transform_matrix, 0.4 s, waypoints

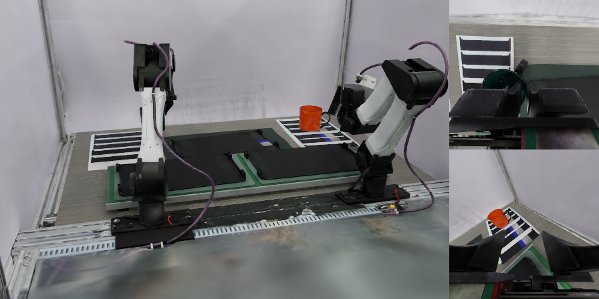R 300 -394 152, 79 -61 0, -59 -76 -27, 88. L 560 217 127, 68 3 -73, 4 -100 -1, 7. Camera -914 343 565, 90 -22 -38, -24 -97 0
right matrix: -0.169 -0.591 0.789 0.300 -0.215 -0.759 -0.615 -0.394 0.962 -0.273 0.001 0.152; gripper: 0.088
left matrix: 0.734 0.036 0.678 0.560 0.021 -0.999 0.031 0.217 0.679 -0.009 -0.734 0.127; gripper: 0.007

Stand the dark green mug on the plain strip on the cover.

right matrix: -0.169 -0.591 0.788 0.300 -0.215 -0.758 -0.615 -0.395 0.962 -0.274 0.001 0.152
left matrix: 0.661 0.087 0.746 0.533 0.055 -0.996 0.068 0.177 0.749 -0.004 -0.663 0.156; gripper: 0.000
